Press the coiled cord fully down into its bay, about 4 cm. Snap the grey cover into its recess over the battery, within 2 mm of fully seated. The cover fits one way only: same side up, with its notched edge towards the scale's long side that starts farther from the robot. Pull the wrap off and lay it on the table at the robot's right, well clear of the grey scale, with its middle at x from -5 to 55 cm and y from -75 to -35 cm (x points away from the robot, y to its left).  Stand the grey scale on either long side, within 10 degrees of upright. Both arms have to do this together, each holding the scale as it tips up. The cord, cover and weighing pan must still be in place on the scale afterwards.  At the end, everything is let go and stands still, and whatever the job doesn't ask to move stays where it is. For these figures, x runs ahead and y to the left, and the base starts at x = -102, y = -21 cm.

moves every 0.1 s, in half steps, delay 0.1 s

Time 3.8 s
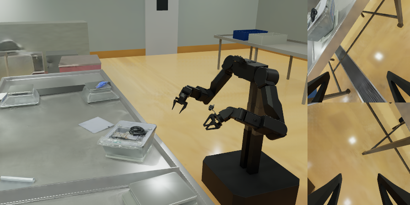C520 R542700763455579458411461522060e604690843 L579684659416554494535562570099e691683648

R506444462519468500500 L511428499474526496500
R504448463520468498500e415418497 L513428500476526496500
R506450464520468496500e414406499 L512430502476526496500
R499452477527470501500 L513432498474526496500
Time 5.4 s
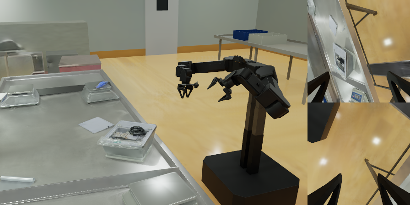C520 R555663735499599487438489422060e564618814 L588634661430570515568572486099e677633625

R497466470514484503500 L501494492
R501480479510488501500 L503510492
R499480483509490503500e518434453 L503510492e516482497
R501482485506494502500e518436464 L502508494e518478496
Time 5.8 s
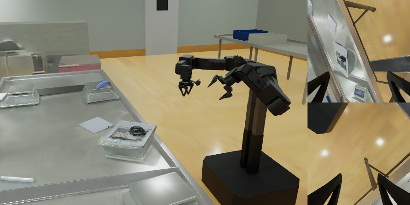C520 R557659731503600493447496415060e566605803 L588633661430570517568572487099e678629625

R490478491508496509500 L506502489494496498500
R497486489505494504500 L503494505
R503488484506492500500 L499500504
R504480480506492502500e523452457 L500502506
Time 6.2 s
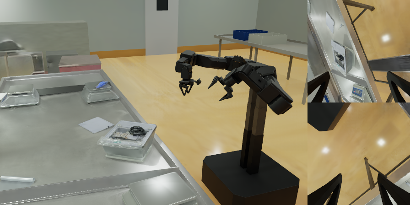C520 R556657730502600497451499413060e568597798 L588634659431571514569571487099e680626625

R499478483505494504500e524448460 Le518474497
R493480489506496508500 Le518474497
R496492492 L507500492
R499500496
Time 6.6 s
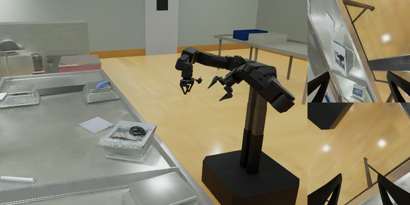C520 R556654728502600499453500411060e570592794 L589633659430571512569571486099e681624624

R500498494 L496500505
R500498494 L496504505
R500498494 L497504501
R499496496 L499504502
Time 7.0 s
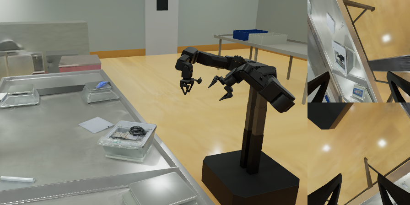C520 R556655728502600500454500411060e571592793 L588633660430570514569571487099e681624624

R499496497
R499496497
hold
hold
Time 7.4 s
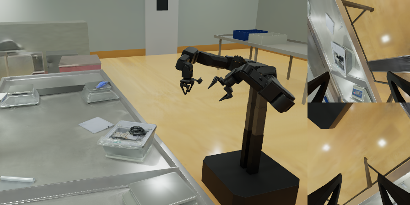C520 R557654728501600500454500411060e571591793 L588634660431571514570571487099e681624624

hold
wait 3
B505502501
B510504502
B514505503
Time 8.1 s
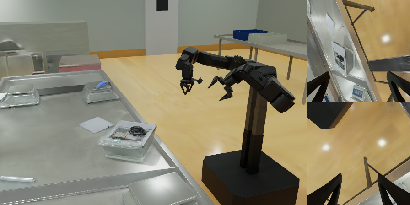C520 R556654727501600500454500411060e570591792 L588633660431571514569571486099e681624624

B518507503
B519508503
B519508503
B519508503
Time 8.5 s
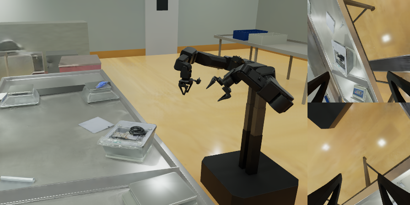C520 R553654724501600500454500411060e567591790 L585633657430571514569571487099e678624621

B519508503
B519508503
B519508503
B519508503
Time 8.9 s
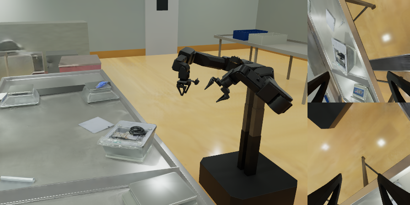C520 R549654720501600500455500411060e563591786 L582633653430571513569571487099e675624618

B519508503
B518509503
B518509503
B518509503
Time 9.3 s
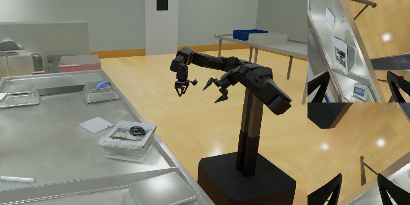C520 R546654716501600500455500411060e559591782 L579633649430571513569571487099e672624615

B519508503
B519508503
B519508503
B519508503
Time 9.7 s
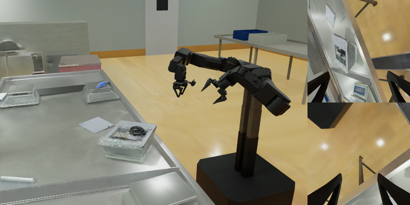C520 R542654712501600500456500410060e555591778 L576633645430571512570571488099e669624612

B519508503
B519508504
B519508503
B519508503
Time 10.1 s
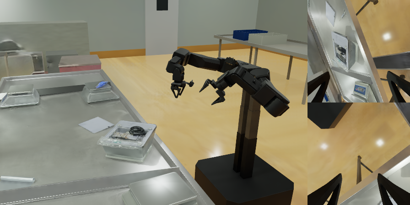C520 R539654708501600500456500410060e552591774 L573633641430571512570571488099e666624608

B519508503
B519508503
B519508503
B519508503
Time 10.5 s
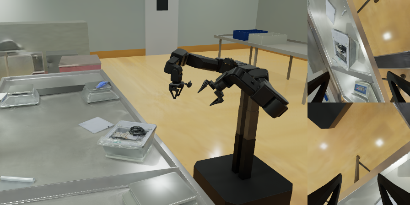C520 R535654704501600500457500410060e548591770 L569633637430571511570571489099e664624605

B519508503
B518508503
B518508504
B518509504
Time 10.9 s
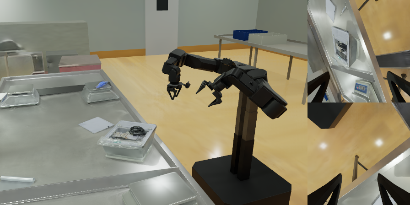C520 R532654700501600500457500410060e544591766 L566633633430571511570571489099e661624602

B519509503
B519509503
B519508503
B519508503
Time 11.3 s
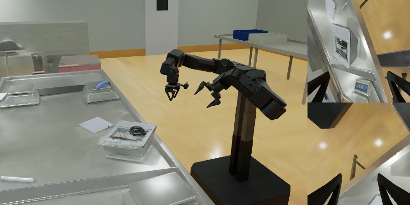C520 R529654696501600500458500409060e540591762 L564633629430571511570571489099e658624598

B519508503
B519508503
B519508503
B519508503
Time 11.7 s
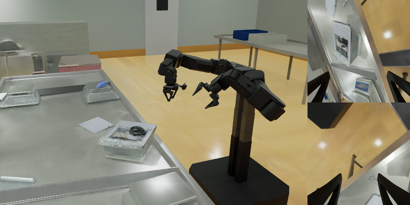C520 R526654692501600500458500409060e537591758 L561633625430571510570571490099e655624595

B519508503
B519508503
B519508503
B519508503
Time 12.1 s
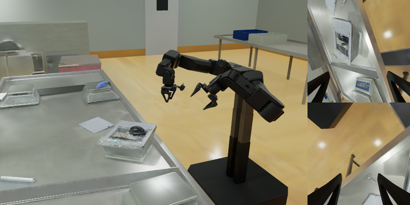C520 R522654688501600500459500409060e533591754 L558633622430571510570571490099e653624591

B519508503
B519508504
B519508503
B519508503
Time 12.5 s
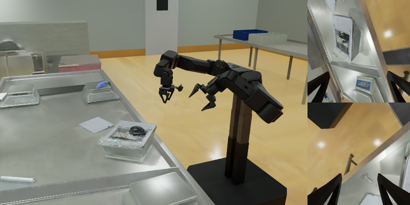C520 R519654683501600500460500409060e529591749 L555633618430571509570571491099e650624588

B518508503
B518508503
B518508504
B519508504
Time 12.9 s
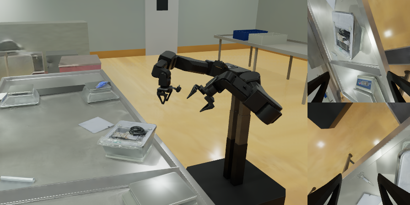C520 R516654679501600500460500408060e526591745 L552633614430571509570571491099e647624585

B519509503
B519509503
B519509503
B519508503
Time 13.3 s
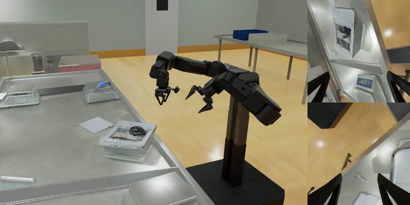C520 R513654675501600500461500408060e522591741 L549633609430571509570571492099e645624581

B519508503
B519508503
B519508503
B519508503
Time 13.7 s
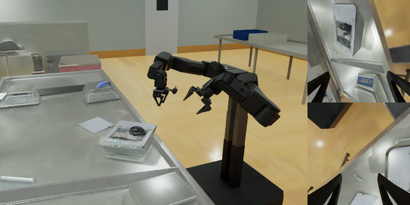C520 R509654671501600500461500408060e519591737 L547633605430571508570571492099e642624578

B519508503
B519508503
B519508503
B519508503
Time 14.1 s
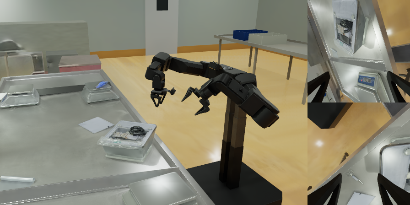C520 R506654667501600500462500408060e515591733 L544633601430571508570571492099e639624574

B519508503
B519508503
B519508504
B519508504
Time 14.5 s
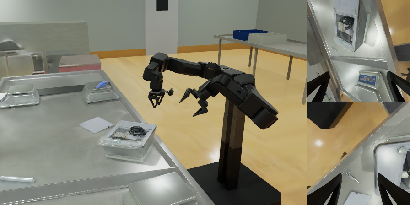C520 R503654662501600500462500407060e511591729 L541633597430571507570571493099e637624571

B519508503
B519508503
B519508503
B519508503
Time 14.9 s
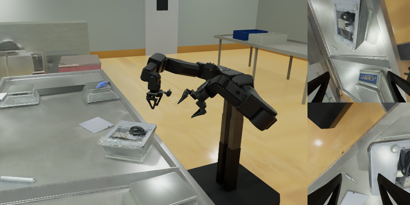C520 R500654658501600500463500407060e508591724 L538633593430571507570571493099e634624567

B518508503
B518508503
B518508503
B519508503
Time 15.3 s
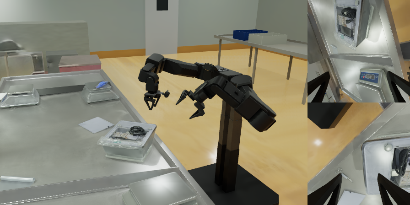C520 R497654654501600500463500407060e504591720 L535633589429571506570571494099e632624564

B519508504
B519509504
B519509503
B519509503
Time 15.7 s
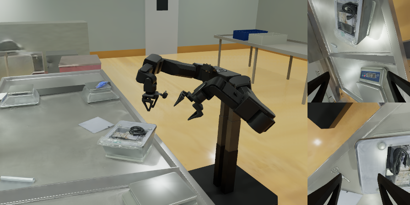C520 R494654649501600500464500407060e501591716 L533633585429571506570571494099e629624560

B519508503
B519508503
B519508503
B519508503
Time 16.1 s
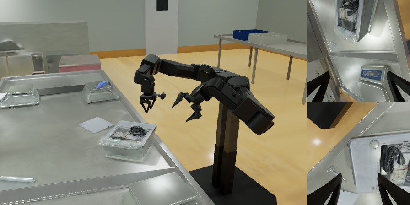C520 R491654645501600500464500407060e498591711 L530633581429571506570571494099e627624557

B519508503
B519508503
B519508503
B519508503
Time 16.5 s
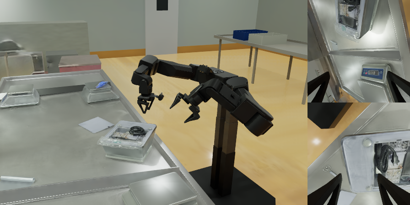C520 R488654641501600500465500406060e494591707 L528633577429571505570571495099e624624553

B519508503
B519508503
B519508503
B519508504
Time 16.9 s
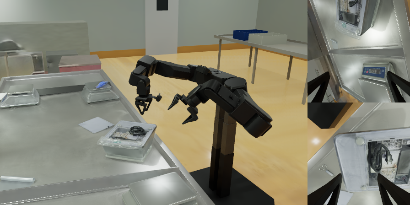C520 R485654636501600500466500406060e491591703 L525633573429571505570571495099e622624550

B519508504
B519508503
B519508503
B519508503
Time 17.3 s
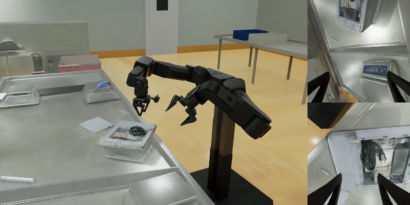C520 R482654632501600500466500406060e487591698 L522633569429571504570571496099e619624546

B519508503
B519508503
B519508503
B519508503
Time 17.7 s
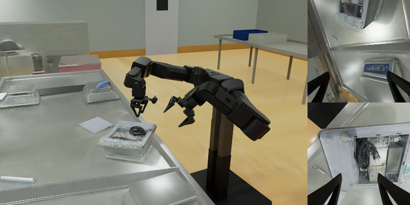C520 R479654627501600500467500406060e484591694 L520633564429571504570571496099e617624542

B519508503
B519508503
B519508503
B519508503
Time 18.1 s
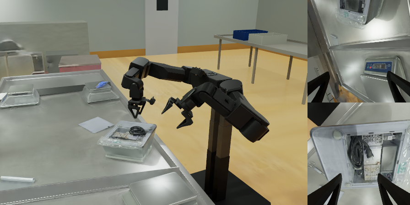C520 R476654623501600500467500406060e481591690 L517633560429571504571571496099e614624539

B519508503
B518508503
B518508504
B518508504
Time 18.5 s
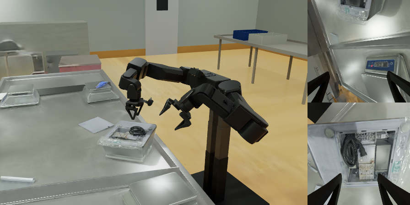C520 R473654619501600500468500405060e477591685 L515633556429571503571571497099e612624535

B519508503
B519508503
B519508503
B519508503
